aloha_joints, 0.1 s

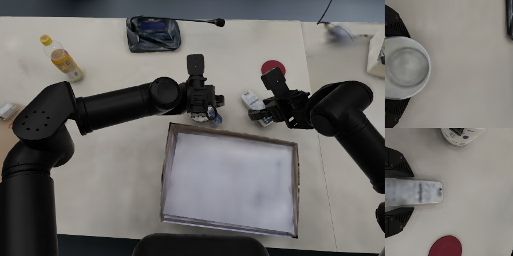R joints -40 -50 39 -104 -68 71 -6, 519 -210 21, 38 27 -88, 58 -81 1, 59. L joints -86 21 -102 -85 151 14 69, 521 -7 41, 26 1 -97, 5 -100 0, 93. Camera 149 -10 848, 33 4 -94, 2 -100 -3
[-1.505, 0.363, -1.782, -1.479, 2.636, 0.248, 1.201, 0.87, -0.697, -0.870, 0.681, -1.809, -1.179, 1.234, -0.111, 0.55]

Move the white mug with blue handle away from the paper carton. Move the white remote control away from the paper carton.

[-1.505, 0.362, -1.782, -1.479, 2.636, 0.246, 1.202, 0.75, -0.692, -0.870, 0.679, -1.812, -1.180, 1.234, -0.114, 0.31]
